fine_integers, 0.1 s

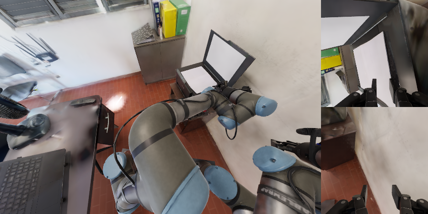R 195 -542 160, 42 -26 -87, -5 -96 27, 50. L 526 -300 133, 77 24 -59, -59 -7 -80, 26. Camera 75 -6 651, 46 11 -88, 12 -99 -6
19473,-54196,15960,27938,185,6328,5005,52643,-30000,13337,-17630,14479,-6359,2641

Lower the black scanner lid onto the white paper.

19476,-54200,15987,27935,187,6307,5036,51809,-30321,18448,-15965,17423,-7494,3543
